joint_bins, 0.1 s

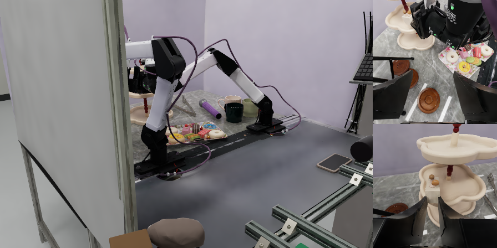R joints 61 135 103 26 72 5, 411 122 201, 98 -19 -2, -19 -98 0, 25. L joints 26 73 65 -77 70 83, 250 270 247, 45 -83 -34, -88 -48 0, 87. Camera -881 879 583, 73 -58 -36, -62 -78 0

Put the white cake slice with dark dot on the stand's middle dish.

124 133 134 127 124 127 51 128 128 128 128 128 128 255
